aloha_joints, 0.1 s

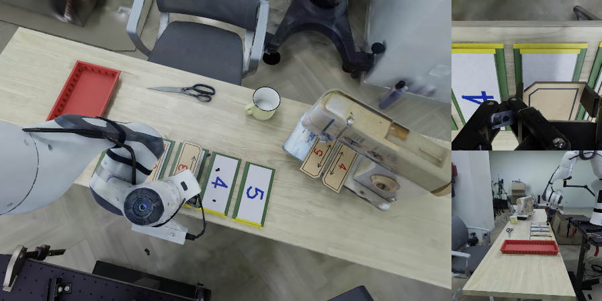R joints 16 31 -21 -138 109 169 -105, 441 -125 68, 27 -1 -96, 5 100 0, 68. Camera 302 -248 910, 34 1 -94, 21 -98 6
[0.287, 0.532, -0.374, -2.403, 1.895, 2.953, -1.829, 0.77]

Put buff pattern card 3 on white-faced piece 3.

[0.295, 0.533, -0.373, -2.401, 1.913, 2.957, -1.834, 0.32]
